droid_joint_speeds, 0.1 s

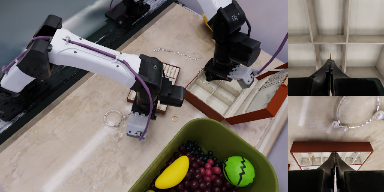R joints 32 137 117 -73 0 95, 366 -27 36, -5 -2 -100, -89 -45 5, 0. L joints -12 133 113 -51 -4 -10, 488 214 44, 32 0 -95, 0 -100 0, 1. Camera 529 -248 645, -28 35 -89, 76 65 2

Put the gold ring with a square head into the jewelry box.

[0.00, 0.00, 0.00, 0.00, 0.00, 0.00, 1.00, 0.00, -0.02, 0.00, -0.01, -0.01, -0.01, 1.00]
